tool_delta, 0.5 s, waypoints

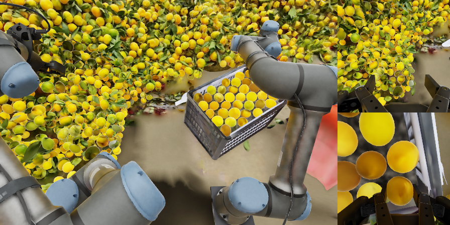R 507 847 886, 1 100 0, -30 1 95, 47. L -415 523 523, 1 88 47, 100 -2 2, 87. Camera 1125, 2 82 57, 100 -2 0

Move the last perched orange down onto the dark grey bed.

R500499505500500500515 L500500500500500500501
